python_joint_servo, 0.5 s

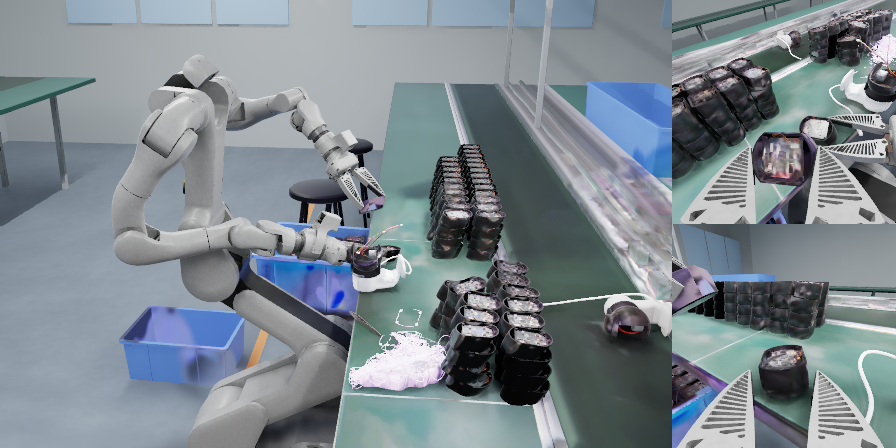R joints -119 -5 -23 -130 -12 -24 9, 452 55 19, 82 48 -31, 50 -86 0, 81. L joints 124 63 -44 -150 -74 60 1, 429 198 136, 64 -40 -66, -61 -78 -11, 84. Camera 530 -1766 776, -10 93 -34, 99 10 0
right.servo_j([-2.071, -0.093, -0.409, -2.269, -0.207, -0.420, 0.165])
right.gripper.move(0.081)
left.servo_j([2.164, 1.098, -0.774, -2.620, -1.296, 1.047, 0.014])
left.gripper.move(0.084)

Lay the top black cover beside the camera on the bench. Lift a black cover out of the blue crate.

right.servo_j([-2.091, -0.105, -0.410, -2.317, -0.209, -0.442, 0.169])
right.gripper.move(0.084)
left.servo_j([2.132, 1.134, -0.734, -2.610, -1.343, 1.032, 0.071])
left.gripper.move(0.079)
